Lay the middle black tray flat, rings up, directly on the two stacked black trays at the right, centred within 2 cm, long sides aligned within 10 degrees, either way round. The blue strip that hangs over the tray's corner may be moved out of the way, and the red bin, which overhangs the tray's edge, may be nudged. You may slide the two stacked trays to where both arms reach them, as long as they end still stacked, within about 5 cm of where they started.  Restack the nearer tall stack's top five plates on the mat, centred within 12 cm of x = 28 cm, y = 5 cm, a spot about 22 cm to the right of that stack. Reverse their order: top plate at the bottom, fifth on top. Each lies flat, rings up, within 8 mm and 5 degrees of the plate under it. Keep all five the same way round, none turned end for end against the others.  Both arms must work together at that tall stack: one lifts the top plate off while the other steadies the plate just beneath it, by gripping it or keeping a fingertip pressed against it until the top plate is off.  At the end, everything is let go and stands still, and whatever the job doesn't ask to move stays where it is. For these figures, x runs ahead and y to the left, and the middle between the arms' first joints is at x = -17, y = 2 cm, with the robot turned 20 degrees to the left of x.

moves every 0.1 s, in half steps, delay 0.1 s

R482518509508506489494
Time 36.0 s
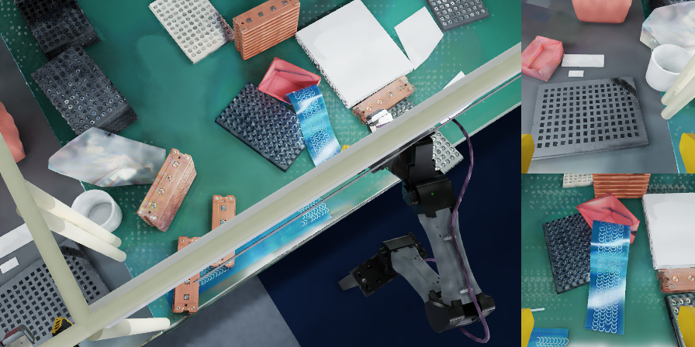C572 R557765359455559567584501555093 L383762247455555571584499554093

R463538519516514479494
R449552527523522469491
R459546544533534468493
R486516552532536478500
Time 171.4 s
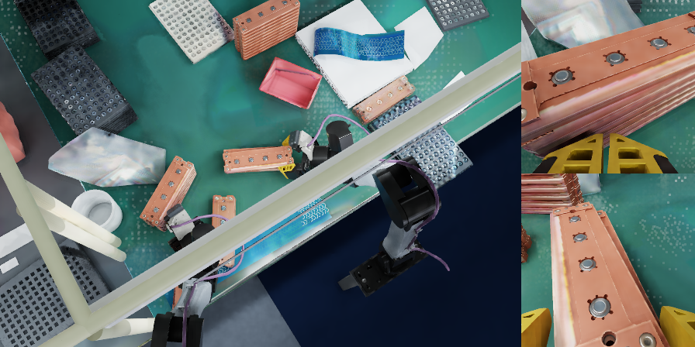C572 R512820365408537512516508598069 L439819322444542571579503561000

R503466515516504508490
R501466514516504508490
R498466512514502507490
R495468509512502507490
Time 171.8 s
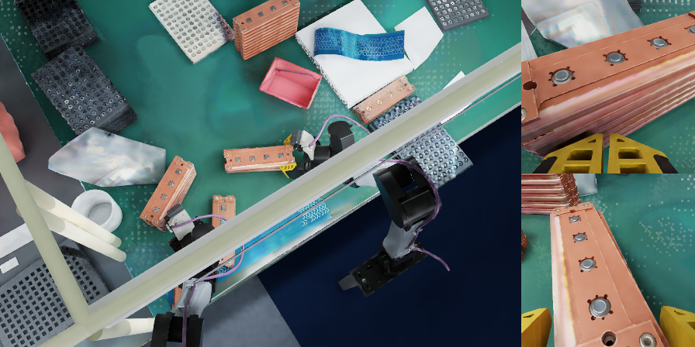C572 R512820366408536514518506598069 L439819322444542571579503561000

R496472507511500506490
R497476505507500504490
R499484502
R498492499
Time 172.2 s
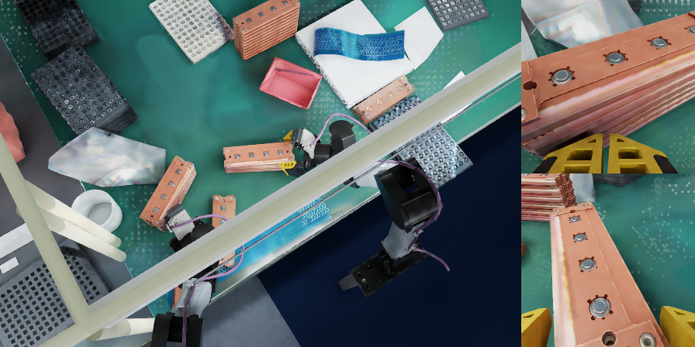C572 R512817367407533516518502598069 L439819322444542571579503561000

hold
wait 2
R498508499
R497514501497502501490
R497520501496504500490
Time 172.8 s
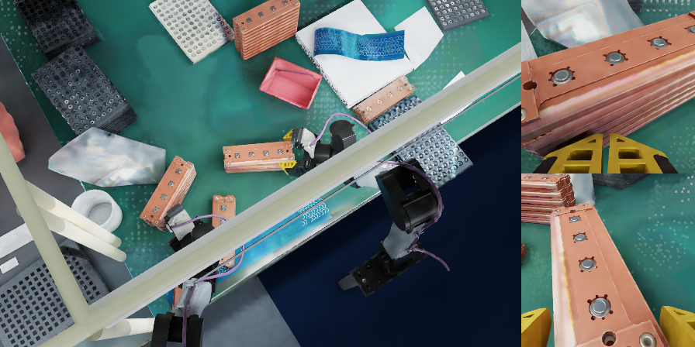C572 R512816367407532517518502598069 L439819322444542571579503561000

R496526500496504498490
R496536498493504496490
R497540496493504496490
R497540496493502496490
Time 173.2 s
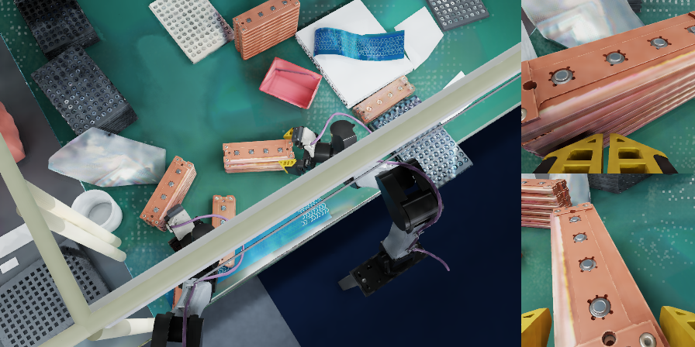C572 R512815369407531519520501598069 L439819322444542571579503561000

R498536495493502496490
R497532494493500496490
R497530494494500494490
R497530494494500494490
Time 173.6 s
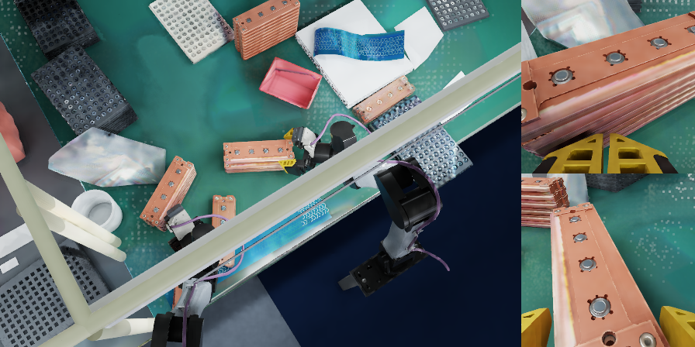C572 R512816369407531520521502598069 L439819322444542571579503561000

R497528494494500494490
R498520495
R500510496
hold
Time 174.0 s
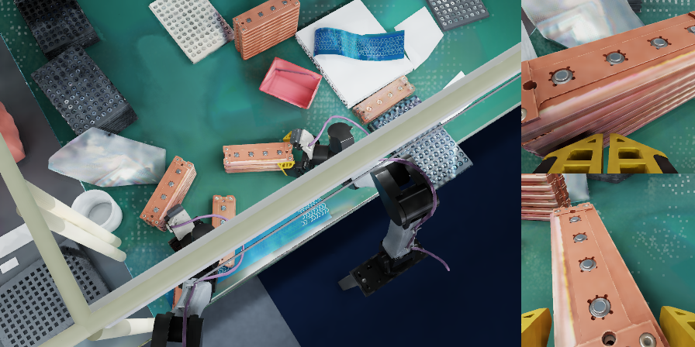C572 R512820368408534519521504598069 L439819322444542571579503561000

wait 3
R500506500
R500514500
R500518500
R499516502
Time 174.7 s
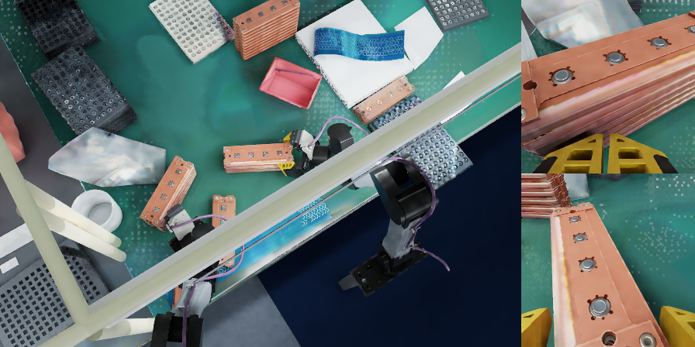C572 R512821368408534519521504598069 L439819322444542571579503561000

R500510500501498503525
R502510501500500500525
R503508499498500499521
R505512496
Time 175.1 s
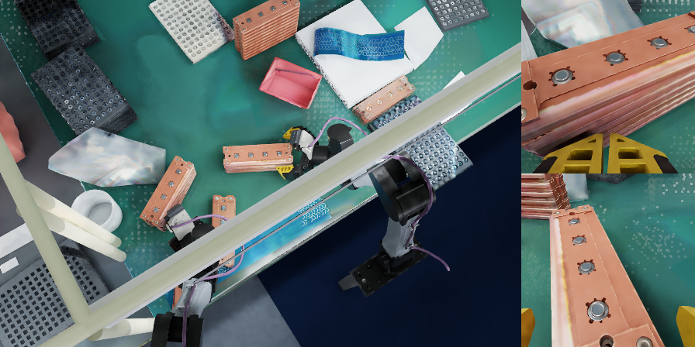C572 R511821369407532519521502598092 L439819322444542571579503561000

R505514496495500497500
R505514496495500497500
R503484495495498497500
R503454495495498497500
R503448495
